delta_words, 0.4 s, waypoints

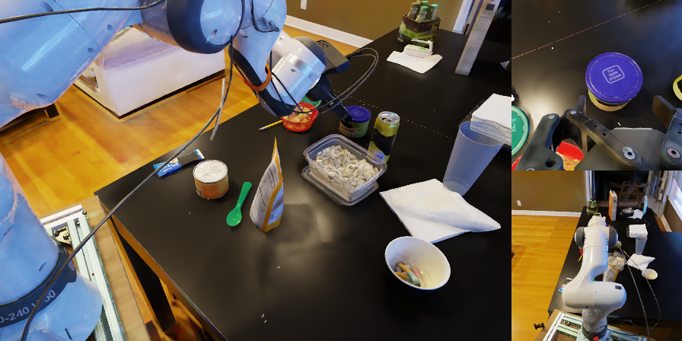R 248 546 869, 68 71 18, 26 0 -97, 88. Camera 623, -1 67 75, 100 1 0

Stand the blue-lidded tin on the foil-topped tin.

R right 8 down 21 away 3 tipaway 0
